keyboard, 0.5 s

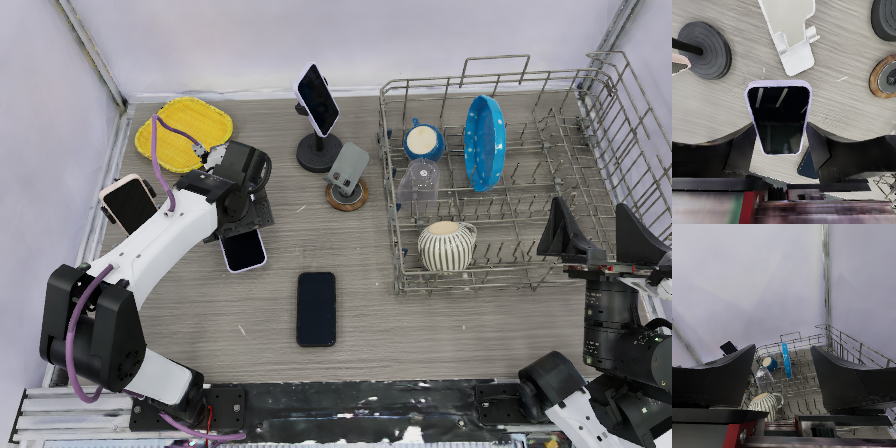R 320 572 342, 8 -44 89, 98 21 2, 87. L -215 825 471, -22 85 48, 94 6 33, 76. Camera 945, -3 87 50, 100 3 0

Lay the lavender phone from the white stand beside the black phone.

L> d22 f24 s60 k8 e8 l4 x40
